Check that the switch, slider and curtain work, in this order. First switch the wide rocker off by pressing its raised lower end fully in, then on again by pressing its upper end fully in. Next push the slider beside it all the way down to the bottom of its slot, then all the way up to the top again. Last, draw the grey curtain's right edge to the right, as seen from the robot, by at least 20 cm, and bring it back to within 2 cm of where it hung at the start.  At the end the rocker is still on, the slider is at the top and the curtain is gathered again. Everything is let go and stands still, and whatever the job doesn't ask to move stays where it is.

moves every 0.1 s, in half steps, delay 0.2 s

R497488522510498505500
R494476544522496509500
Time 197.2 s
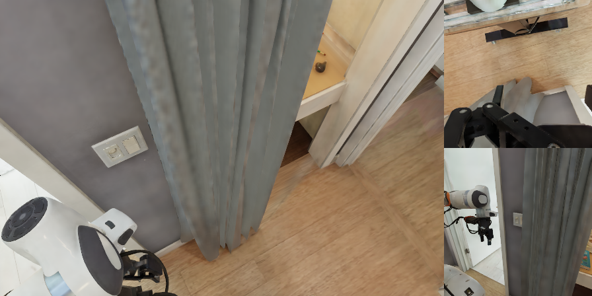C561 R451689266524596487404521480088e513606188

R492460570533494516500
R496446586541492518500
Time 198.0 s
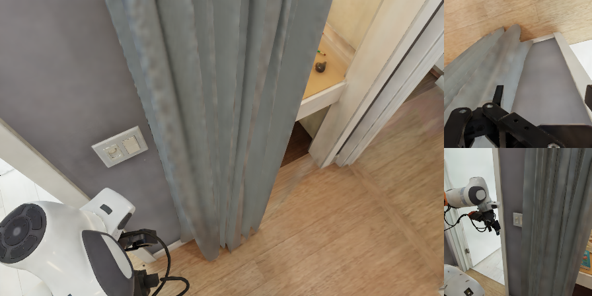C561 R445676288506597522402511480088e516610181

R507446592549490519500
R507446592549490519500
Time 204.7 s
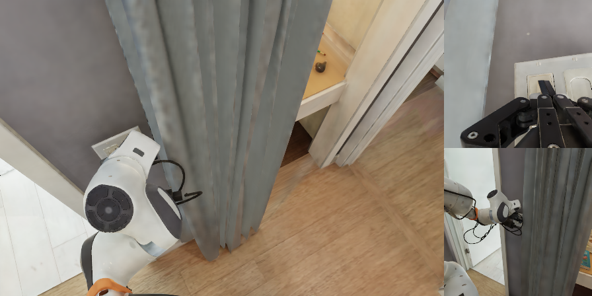C561 R440673343482572567403500474000e503602201

R498486500
R498496498
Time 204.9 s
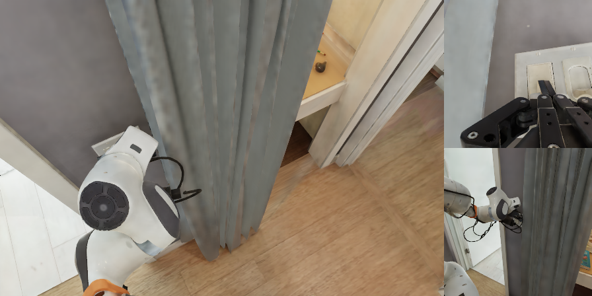C561 R439670343483572568403501475000e503602200

R498498500
hold
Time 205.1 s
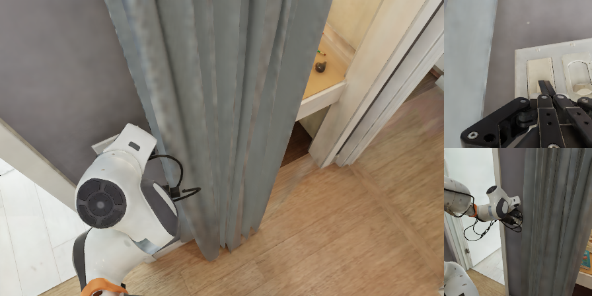C561 R439670343483572567403501475000e503602200

hold
hold
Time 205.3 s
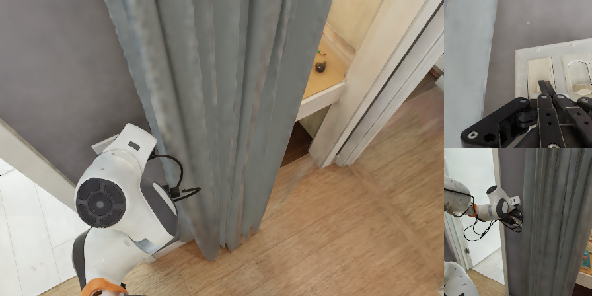C561 R439670343483572567403501475000e503602200

hold
hold
hold
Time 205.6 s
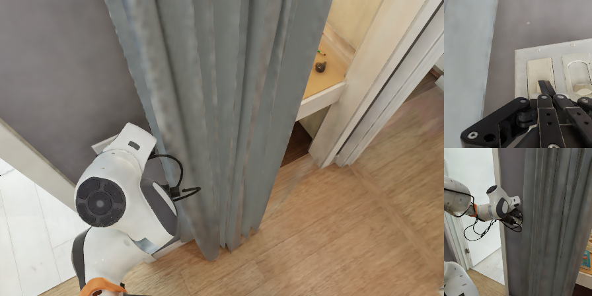C561 R439670343483573567403501474000e504602200

hold
hold
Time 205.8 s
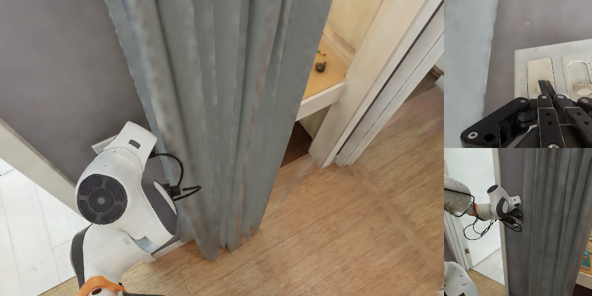C561 R439670343482573566404500474000e504602201

hold
hold
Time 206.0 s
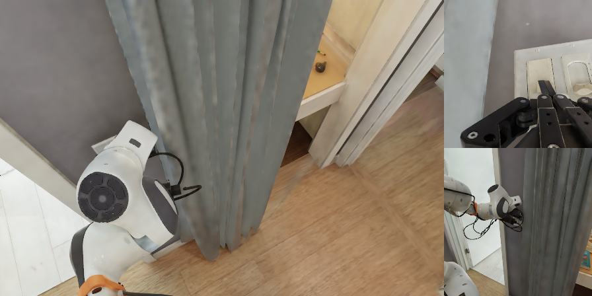C561 R439670343482574565404500473000e504602201

hold
hold
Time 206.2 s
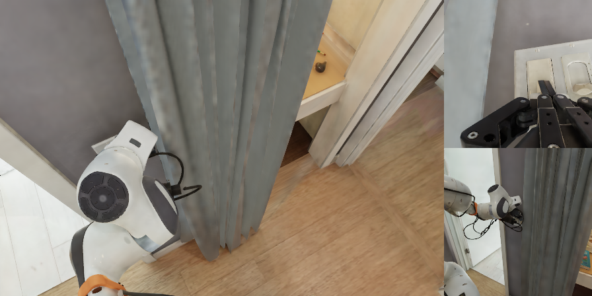C561 R439670343482574565404500473000e504602201

hold
R505498488
R511500475
R508502460502494500500
R507504448502490500500
R497510440502484500538
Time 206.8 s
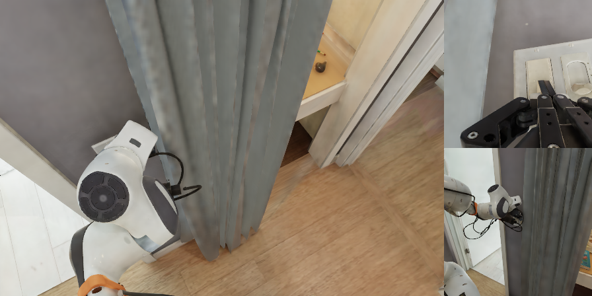C561 R439669343481573565404500472000e505602201

R489516435500480498538
R483520441502478498535
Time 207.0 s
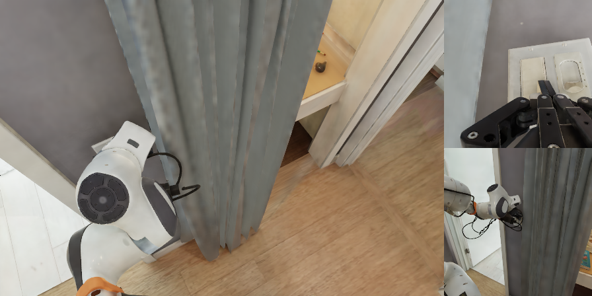C561 R437668341478573564405499469004e506602200

R481522451502478498526
R492520464502484500518
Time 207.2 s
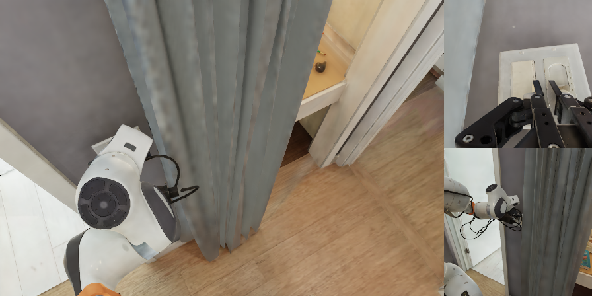C561 R435669338476574563406499465016e508602200

R499518480502488500509
R502516492502494500500
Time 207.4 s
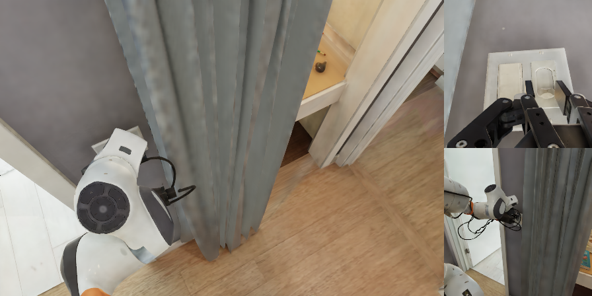C561 R431669336471573562409499458038e510602200

R504518496
R502518500
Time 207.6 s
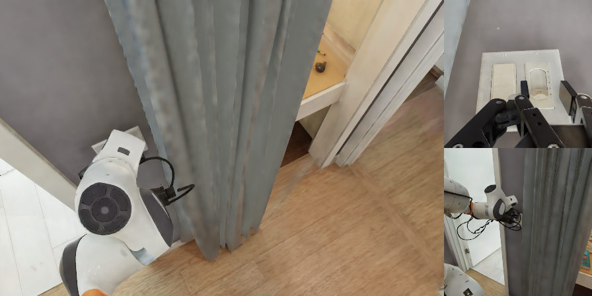C561 R430669336470573561410499456038e510602201

R502514502
R502510504
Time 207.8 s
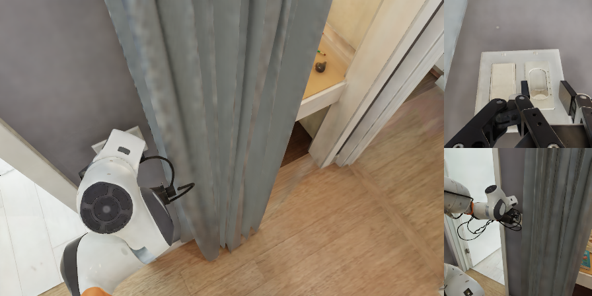C561 R430670336470573561410499456038e510602201

R502508506
R502508506
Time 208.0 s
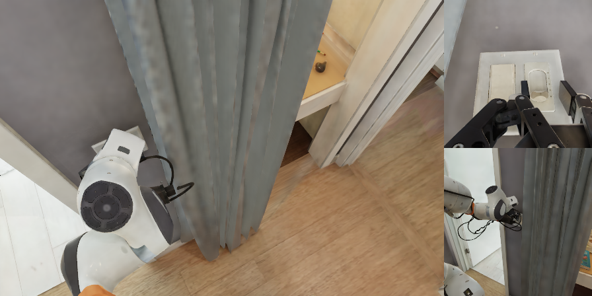C561 R430670337469573561410499456038e510602202

R504508502
R508508500
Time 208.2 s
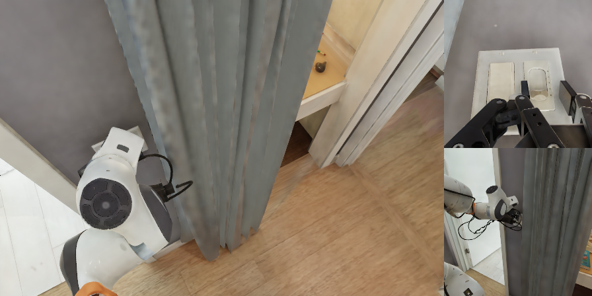C561 R429670338469573561410499456038e509602204

R510508497
R510508495
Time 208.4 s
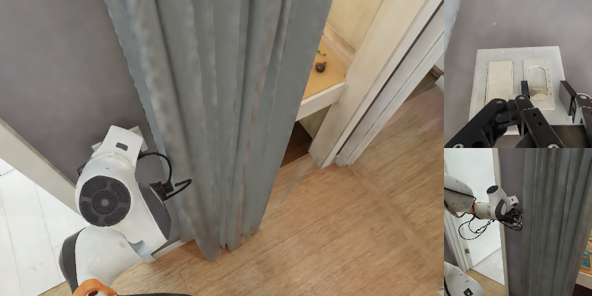C561 R428670338469573561410499456038e509601204

R512508493
R512506493
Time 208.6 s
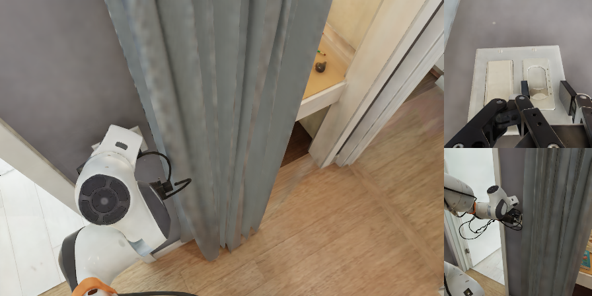C561 R428670339469573561410499456038e509601205

R512506493
R512508493
R512506493
R510504493
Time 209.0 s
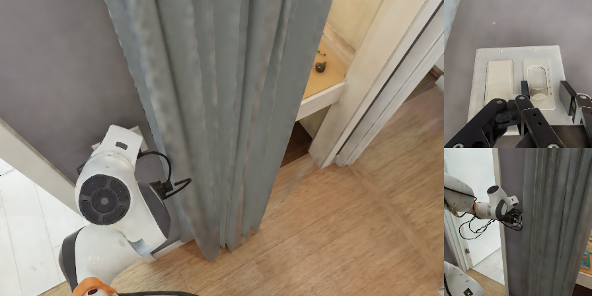C561 R428671339469573561410499456038e509601205

R508500492
R504496494
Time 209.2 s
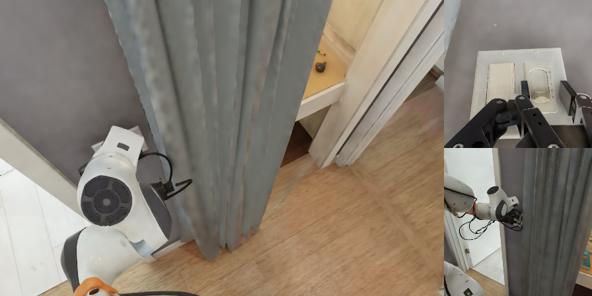C561 R429672338469573561410499456038e509601204

R502496496
hold
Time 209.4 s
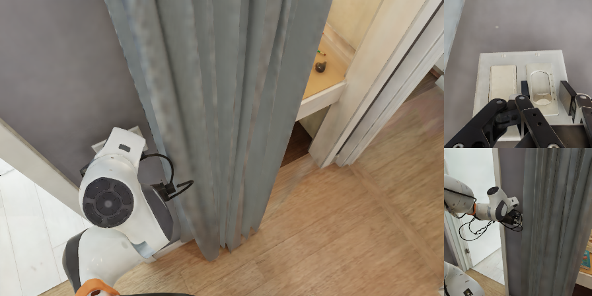C561 R430672338469573561410499456038e509602204

hold
hold
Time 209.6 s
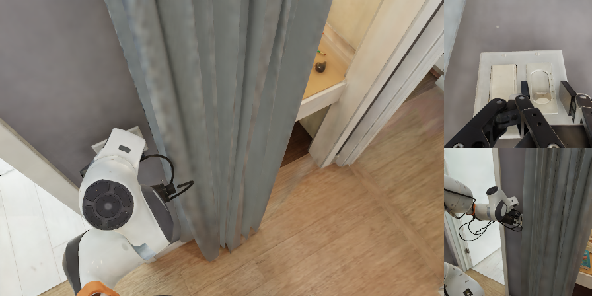C561 R430671338469573562410500456038e509602203

R500500500498500500463
R500500500498500500463
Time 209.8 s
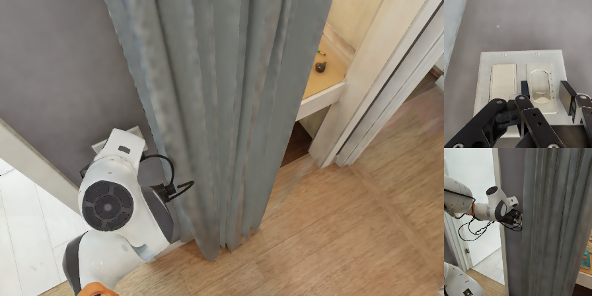C561 R430671338470573562410500456038e509602203

R500500500498500500466
R500500500498500500475
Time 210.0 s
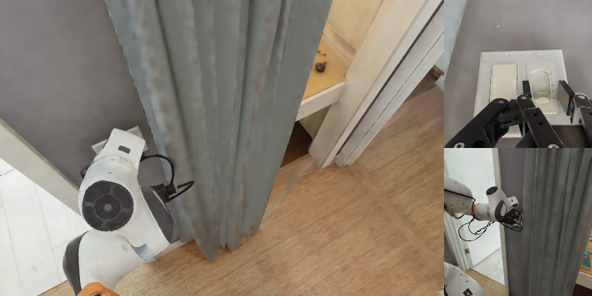C561 R430671338470573562410500456026e509602203

R500514500498500500482
R500526500498500500483
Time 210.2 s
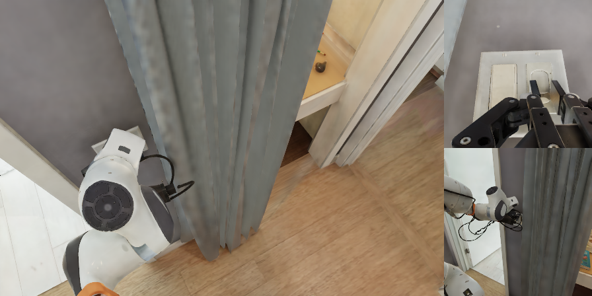C561 R430671338470573562410500456019e509602203

R500534500498500500483
R500540500
R500544500
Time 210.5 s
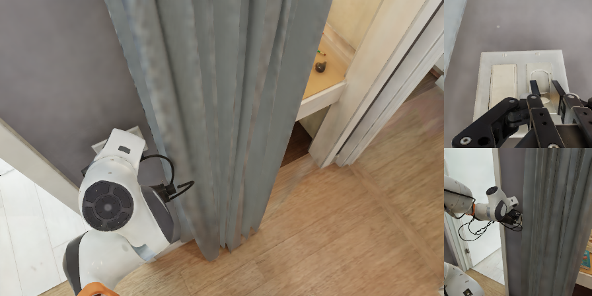C561 R430672338470573562410500456019e509602203

R500542500
R500542500
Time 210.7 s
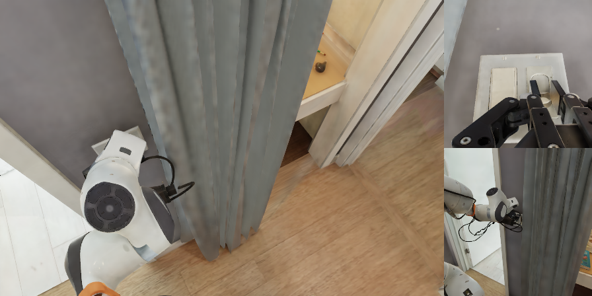C561 R430673338469573562411500455019e509602204

R500534500
R500532500
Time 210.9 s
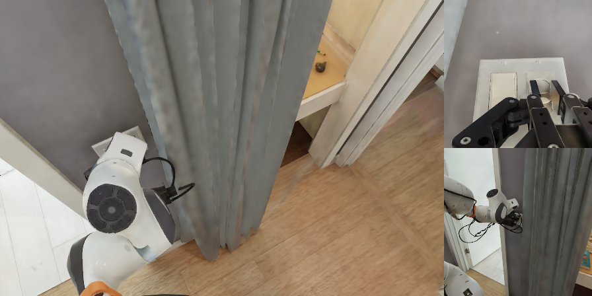C561 R430675338469573562411500455018e508601204

R500532500
R500530500
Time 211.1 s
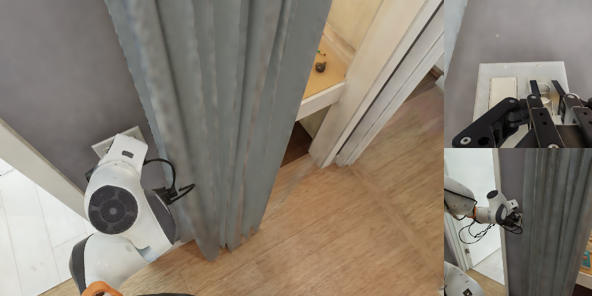C561 R430676338469573562411500455018e508601205

R500528500
R500524500
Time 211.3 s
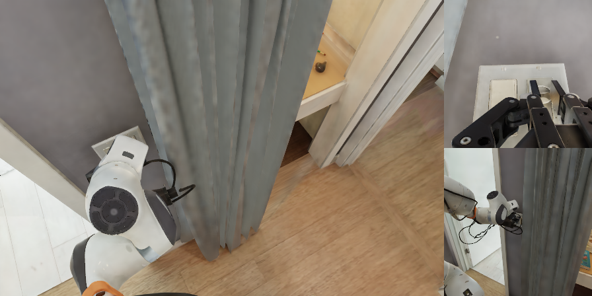C561 R430677338469573561411500455018e508601205

R500520500
R500518500
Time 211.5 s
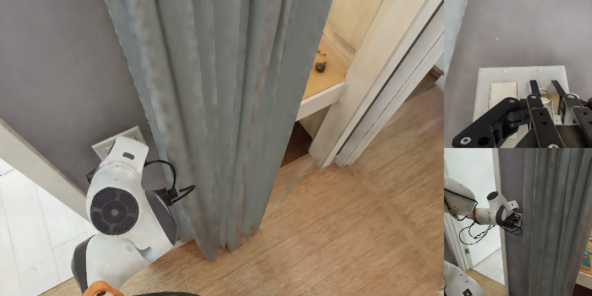C561 R430678338469573561411500455018e508601205

R500518500
R500516500
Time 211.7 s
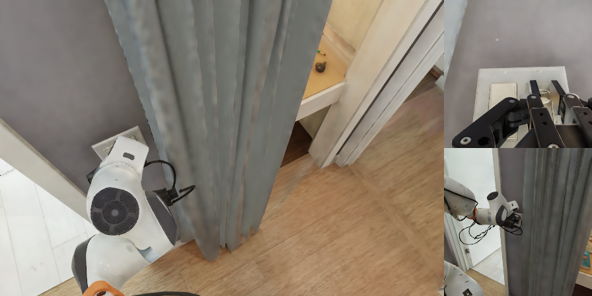C561 R430678338469573561411500455018e508601205

R500512500
R500508500
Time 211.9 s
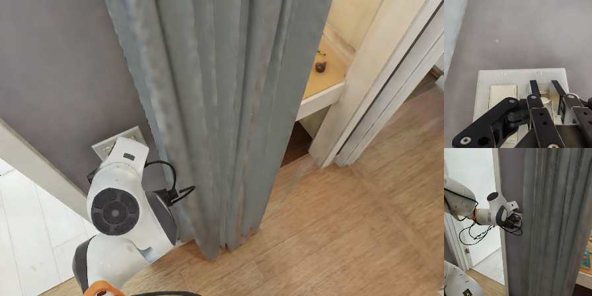C561 R430679338469573561411500455019e508601206

R500508500
R500508500
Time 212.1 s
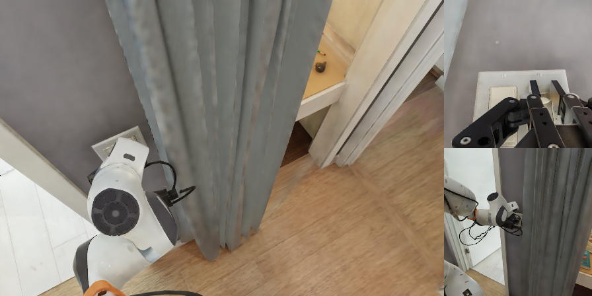C561 R430679338469573561411500455018e507601206

R500508500
R500508500
R500508500
R500508500
R500508500
R500508500
R500508500
R500486500
R500466498
R500452498
R500440498
R500436500
R500436500
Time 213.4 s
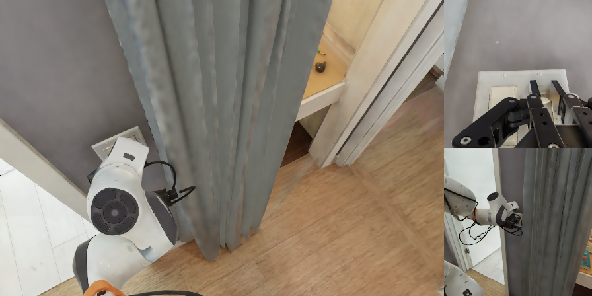C561 R430678338470573561410500455018e508601205

R500444500
R500450500
